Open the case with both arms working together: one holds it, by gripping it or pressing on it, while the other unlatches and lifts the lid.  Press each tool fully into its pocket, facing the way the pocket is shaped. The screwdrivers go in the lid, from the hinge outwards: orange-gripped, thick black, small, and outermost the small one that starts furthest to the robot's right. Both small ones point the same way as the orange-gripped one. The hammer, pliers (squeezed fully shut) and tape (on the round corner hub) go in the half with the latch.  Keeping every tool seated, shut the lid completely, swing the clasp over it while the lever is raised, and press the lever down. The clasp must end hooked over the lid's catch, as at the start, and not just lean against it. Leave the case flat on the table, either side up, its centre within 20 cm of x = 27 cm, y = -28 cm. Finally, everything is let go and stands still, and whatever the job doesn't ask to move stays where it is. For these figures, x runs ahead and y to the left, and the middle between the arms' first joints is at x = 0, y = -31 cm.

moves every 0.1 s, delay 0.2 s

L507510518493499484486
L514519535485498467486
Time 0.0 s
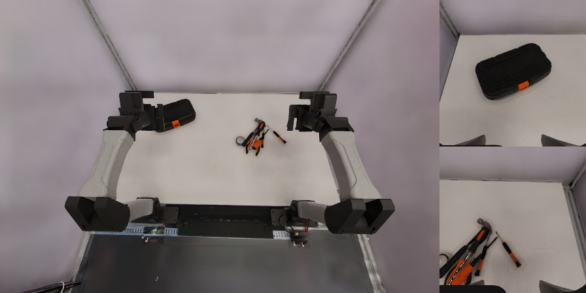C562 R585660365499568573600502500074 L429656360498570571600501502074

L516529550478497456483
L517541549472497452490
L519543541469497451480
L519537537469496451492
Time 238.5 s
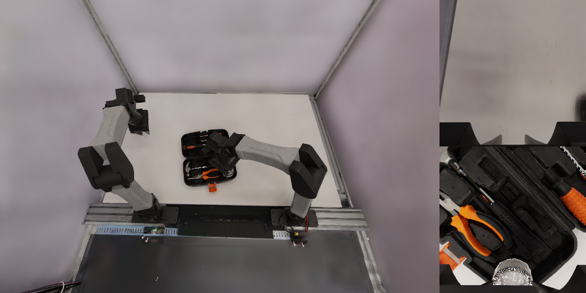C562 R511702324481598510559503580048 L409680364493593536599501515030

hold
R499498502
R498498502
R498499502
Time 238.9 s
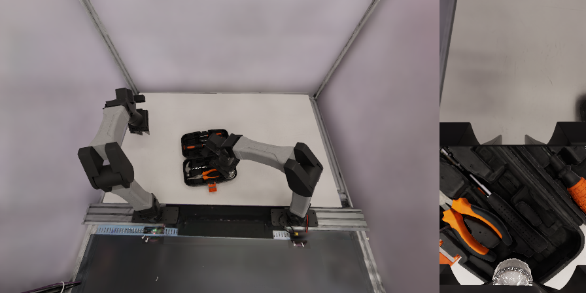C562 R512705323486599507560503580048 L409680364493593536599501515030

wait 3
R499501502
R498502504
R498504503
R497505503
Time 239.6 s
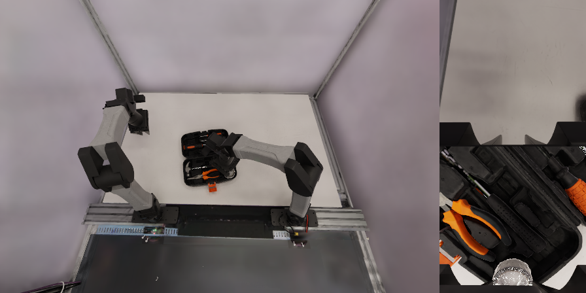C562 R512705324486599507560503580048 L409680364493593536599501515030

R497506502
R497507502
R497508501
R497510501
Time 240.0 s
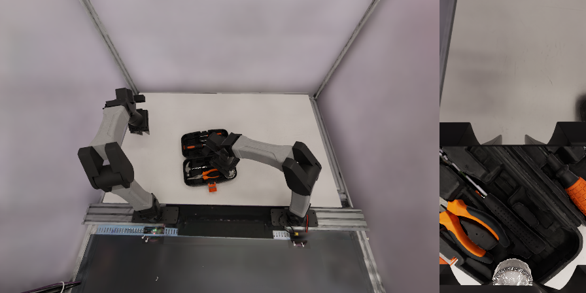C562 R513706324487599506560503580048 L409680364493593536599501515030

R498509501
R500509499
R501509498
R502509498
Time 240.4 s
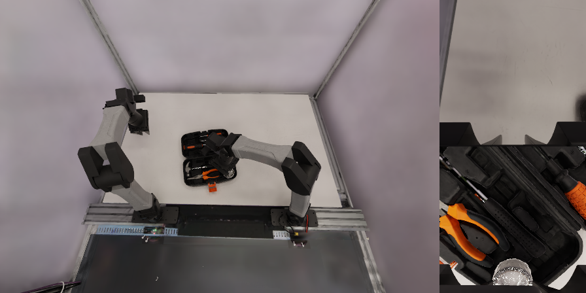C562 R511706325485599507560503580048 L409680364493593536599501515030

R502508498
R502508498
R502506498
R501505499
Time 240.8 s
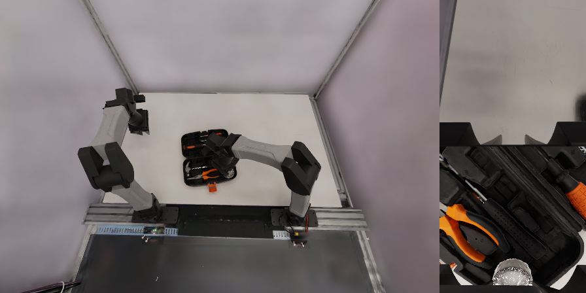C562 R511707325485599507560503580048 L409680364493593536599501515030

R501505499
R501505499500499500514
R501505499500499500510
R501505499500499500509
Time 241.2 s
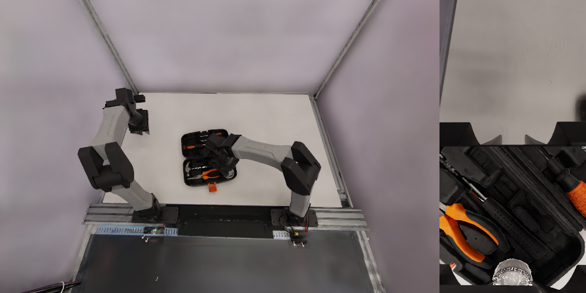C562 R512707325485599507560503580048 L409680364493593536599501515030

R500503499
hold
hold
hold
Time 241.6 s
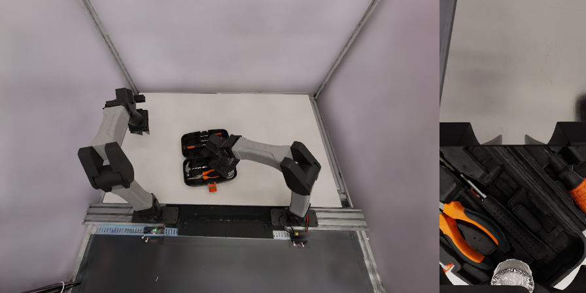C562 R512708324486599507560503580056 L409680364493593536599501515030

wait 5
R500498500
R501496500
R501496500500500500460
R501496500500500500460
R501496500500500500460
R501496499500501500460
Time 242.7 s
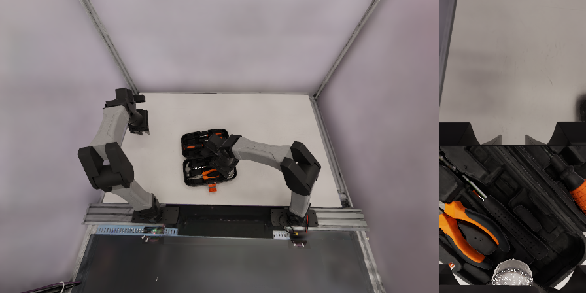C562 R512708324485599507560503580048 L409680364493593536599501515030

R501496499500501500460
R501496499
R501496499
R501496499
R501496499
R501496499
R501496500
R501497500
R501497499
R501497499
R501497500
R501497500
R500497500
R499497501
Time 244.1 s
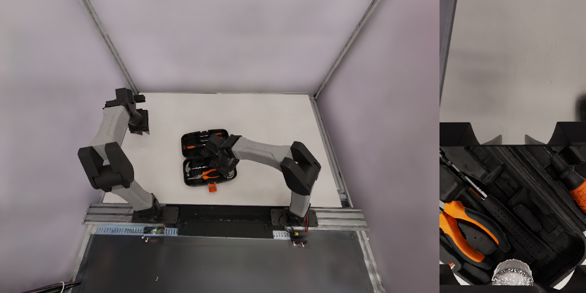C562 R512708324486599507559503580048 L409680364493593536599501515030

R498497501
R497497502
R497497502
R498498502
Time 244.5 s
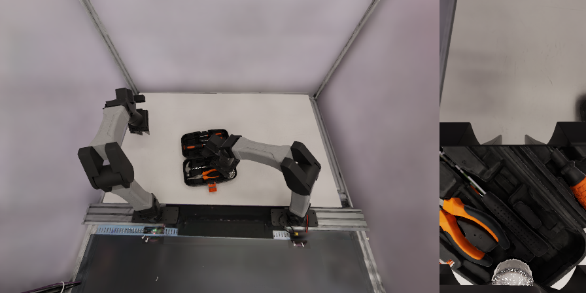C562 R513708324486599506560503580048 L409680364493593536599501515030

R498499502
R498499502
R498499502
R498499502
R498500501
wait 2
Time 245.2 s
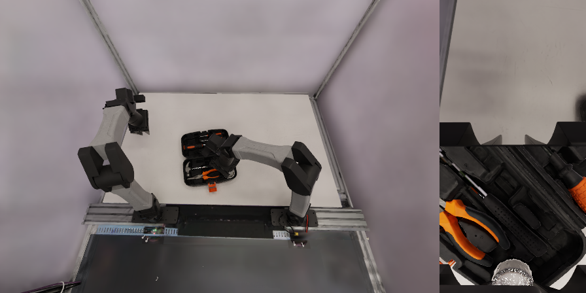C562 R512708324486599507560503580048 L409680364493593536599501515030

R499502501
R499505501
R499507501
R500509500
R500509500
R502509499
R503509498
R504509497
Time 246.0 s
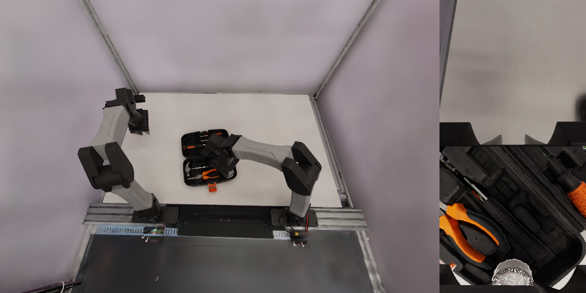C562 R511707325484598508560503580048 L409680364493593536599501515030

R504509497
R504509497
R504509497
R504507497
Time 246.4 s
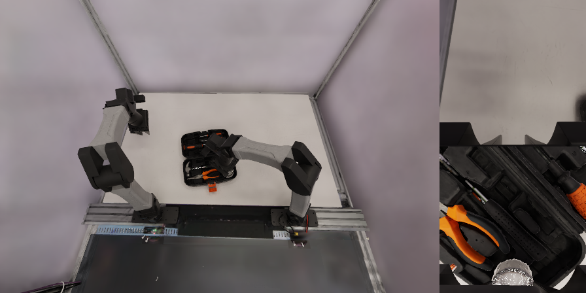C562 R511708325484598508560503580048 L409680364493593536599501515030

R503506498
R503506498
R503505498
R504505497
R504505497
R505505496
R506505496
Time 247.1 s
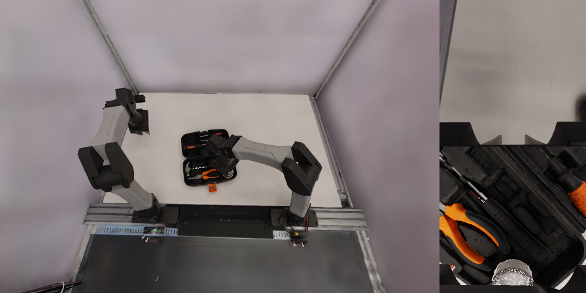C562 R511708325484598508560503580048 L409680364493593536599501515030

R506505495
R507505495498500497490
R507505495498500497490
R507505495498500497490
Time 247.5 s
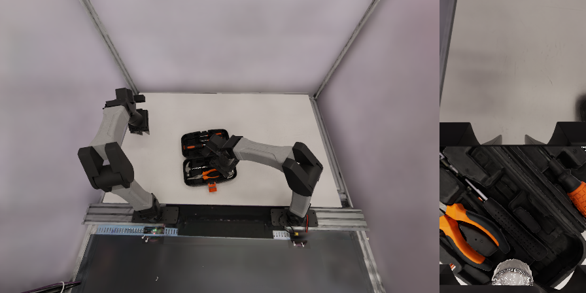C562 R511708325483598509560503580048 L409680364493593536599501515030

R507505495498500497490
R507505495498500497490
R507505495498500496490
R507505495498500496490
R507505495498500496490
R507505495498500496490
R507505495498500496490
R508504495498500497490
R508504495498500497490
R509504494498500496490
R509505493498500496490
